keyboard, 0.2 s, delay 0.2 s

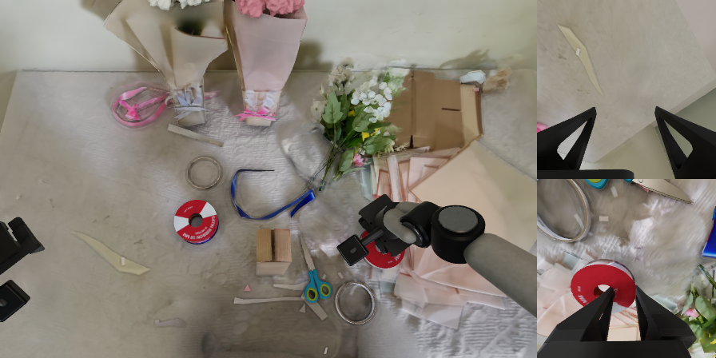R 242 704 147, 0 100 -1, -55 0 84, 33. L -425 629 75, -1 100 0, -72 -1 -69, 88. Camera 764, 3 93 36, 100 -3 0

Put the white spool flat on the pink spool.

R> x16
